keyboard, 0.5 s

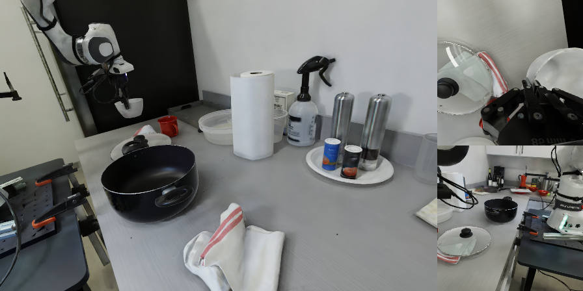R -448 241 993, -2 99 15, -22 -15 96, 6. Camera 387, -4 43 90, 100 9 0

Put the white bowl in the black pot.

> f2 x5
